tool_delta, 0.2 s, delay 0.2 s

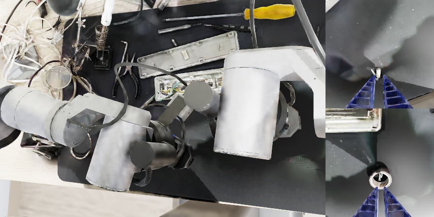R -37 645 28, 0 100 0, 100 0 4, 11. L -232 663 -13, 1 100 0, 86 -1 -51, 16. Camera 696, -38 92 11, 92 38 0

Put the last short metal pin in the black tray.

R500500500500500500501 L500500514500500501499
